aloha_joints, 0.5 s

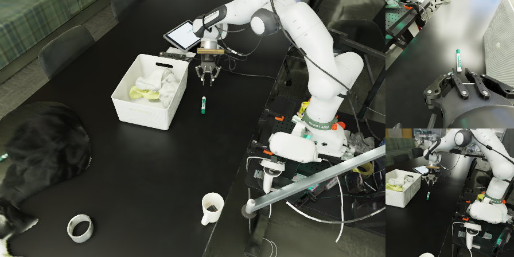R joints -20 54 -6 -81 31 100 26, 567 -141 90, -25 60 -76, 92 39 0, 36. Camera 77 1009 1126, 30 -60 -75, -89 -45 0
[-0.356, 0.938, -0.098, -1.414, 0.537, 1.746, 0.457, 0.41]

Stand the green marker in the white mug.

[-0.309, 1.007, -0.064, -1.460, 0.563, 1.879, 0.440, 0.51]
